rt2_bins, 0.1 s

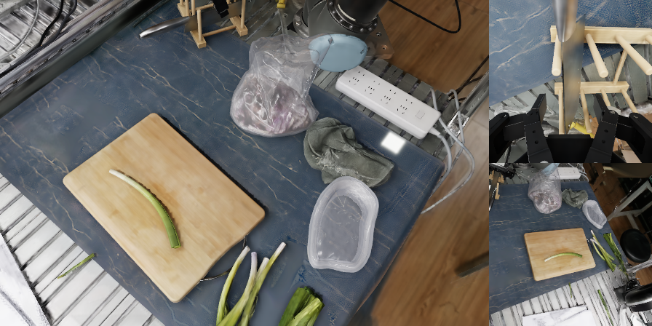R 183 -192 100, -33 9 -94, -44 -89 7, 62. Camera 793 317 754, -41 -27 -87, -60 80 4

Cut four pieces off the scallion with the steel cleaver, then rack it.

0 128 128 124 128 128 128 74
